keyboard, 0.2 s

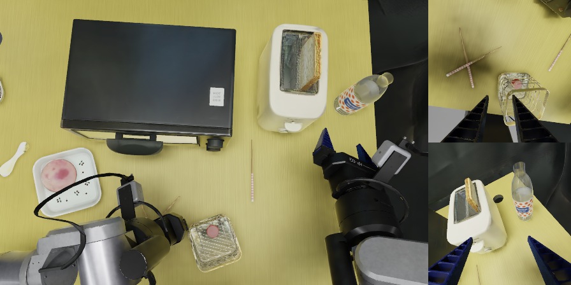R 287 659 108, 12 55 82, 90 28 -32, 85. L -64 730 -73, 20 97 11, 89 -23 41, 39. Camera 872, 4 99 15, 100 -4 0

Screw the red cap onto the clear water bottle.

R> d9 f3 w7 i2 q2 l1 L> d9 s2 k1 q2 j1 x1
